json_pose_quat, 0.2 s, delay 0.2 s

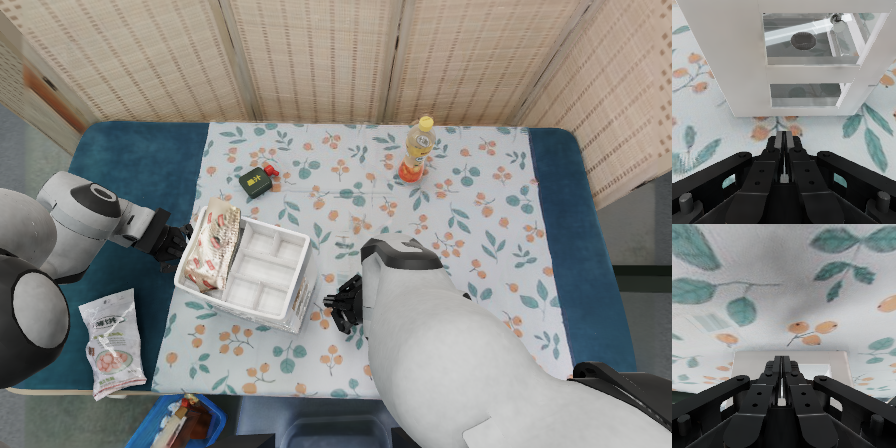R 372 -18 51, 24 65 -72, -94 35 0, 1. L 485 284 39, -26 -66 -70, -94 35 1, 2. Camera 203 -28 869, 40 -1 -92, -5 -100 -1
{"right": {"position": [0.372, -0.018, 0.051], "rotation": [0.309, -0.528, 0.762, 0.214], "gripper": 0.001}, "left": {"position": [0.485, 0.284, 0.039], "rotation": [0.320, 0.526, -0.758, 0.216], "gripper": 0.002}}

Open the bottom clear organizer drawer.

{"right": {"position": [0.382, 0.000, 0.042], "rotation": [0.310, -0.531, 0.757, 0.220], "gripper": 0.000}, "left": {"position": [0.478, 0.271, 0.043], "rotation": [0.311, 0.531, -0.757, 0.220], "gripper": 0.000}}
